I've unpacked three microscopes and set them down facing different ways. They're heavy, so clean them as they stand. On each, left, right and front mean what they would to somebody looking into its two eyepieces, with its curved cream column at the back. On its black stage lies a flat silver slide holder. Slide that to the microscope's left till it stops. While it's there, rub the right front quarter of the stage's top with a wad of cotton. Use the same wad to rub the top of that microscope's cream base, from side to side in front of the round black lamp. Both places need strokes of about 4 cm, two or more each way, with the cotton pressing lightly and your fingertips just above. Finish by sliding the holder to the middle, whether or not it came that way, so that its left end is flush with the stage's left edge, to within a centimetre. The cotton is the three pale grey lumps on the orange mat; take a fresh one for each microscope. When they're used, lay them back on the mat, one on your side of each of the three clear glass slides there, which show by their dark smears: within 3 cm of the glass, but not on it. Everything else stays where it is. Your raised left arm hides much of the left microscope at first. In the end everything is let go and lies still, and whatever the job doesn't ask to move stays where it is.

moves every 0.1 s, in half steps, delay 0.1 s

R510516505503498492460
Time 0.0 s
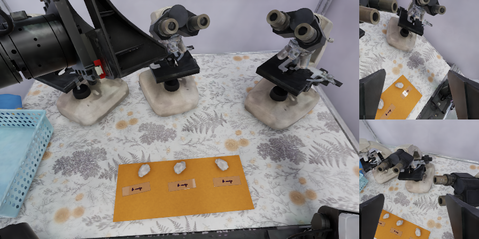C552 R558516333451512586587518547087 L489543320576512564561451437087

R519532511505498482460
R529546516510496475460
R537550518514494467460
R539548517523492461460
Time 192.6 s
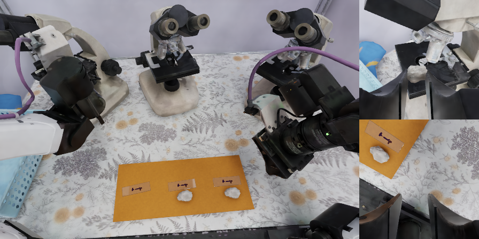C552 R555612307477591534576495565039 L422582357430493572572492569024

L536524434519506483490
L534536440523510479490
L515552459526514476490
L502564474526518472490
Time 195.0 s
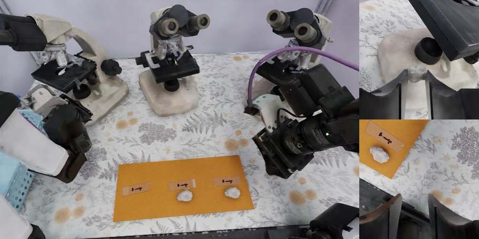C552 R555612307477591534576495565039 L415617361447507585577461551023

L498516498492500503490
L498514498492500503490
L498510498494500504490
L498510498494500504490
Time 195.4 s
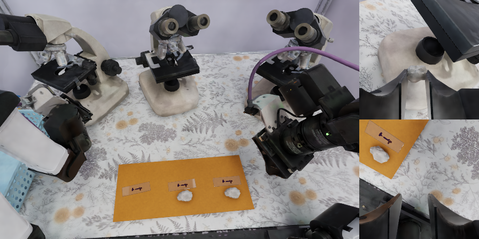C552 R555612307477591534576495565039 L415618361447508585577462551023

L498510498494500504490
L498508498
L498504498
hold
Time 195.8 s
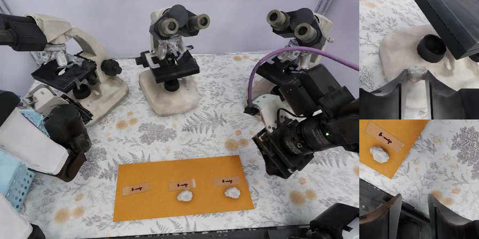C552 R555612307477591534576495565039 L415619360447509585577463552023

hold
hold
hold
hold
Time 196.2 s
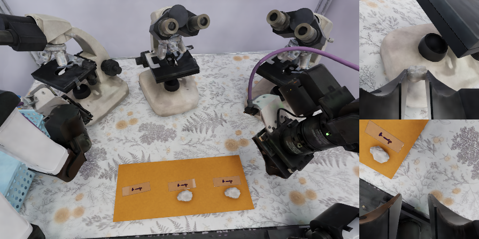C552 R555612307477591534576495565039 L415619360447510584577465552023

L498504504
L495510510
L493516514
L493514516
